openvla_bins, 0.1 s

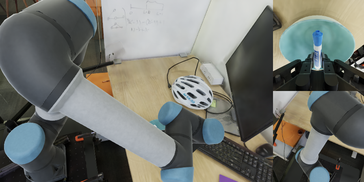R 117 196 732, -39 26 88, -78 41 -47, 16. Camera 740, 8 -68 -73

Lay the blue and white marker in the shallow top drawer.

129 125 124 128 128 128 1
